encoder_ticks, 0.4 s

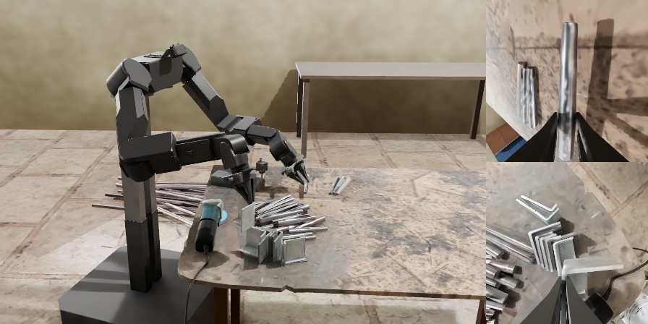R joints -44 45 36 -82 -47 -42 80, 533 -434 180, 38 -18 -91, -42 -91 0, 4. L joints 39 -8 -34 67 -22 -44 -59, 581 106 41, 60 13 -79, -78 -13 -61, 20. Camera 969 -1739 804, -31 89 -34, 94 33 0
1544,2564,2460,1115,1516,1574,2954,4,2486,1955,1656,2805,1801,1551,1381,20

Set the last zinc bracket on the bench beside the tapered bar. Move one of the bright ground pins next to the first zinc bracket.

1509,2532,2572,1038,1520,1476,2969,0,2464,2010,1647,2782,1789,1587,1362,0
